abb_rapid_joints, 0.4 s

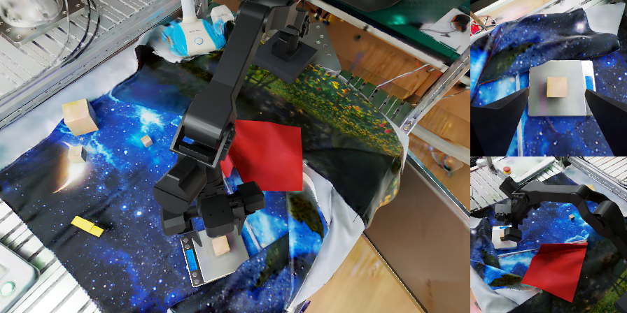R joints 14 143 117 -40 -21 -37, 542 193 69, 29 43 -85, 82 -57 -1, 73. Camera 654 298 653, -40 -28 -87, -61 79 3
MoveAbsJ [13.6,142.7,117.5,-40.3,-20.6,-36.6], vmax, fine, tool0;
g_MoveTo 73.2;

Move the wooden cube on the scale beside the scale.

MoveAbsJ [13.7,144.4,118.3,-39.3,-20.5,-36.6], vmax, fine, tool0;
g_MoveTo 61.6;
